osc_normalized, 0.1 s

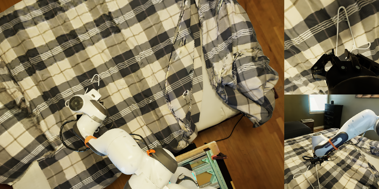R 630 335 103, -2 5 -100, 36 93 4, 46. Camera 536 47 1192, 4 -2 -100, -38 -93 0

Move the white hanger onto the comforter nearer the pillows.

[0.002, -0.001, -0.001, 0.000, 0.000, 0.000, -0.06]
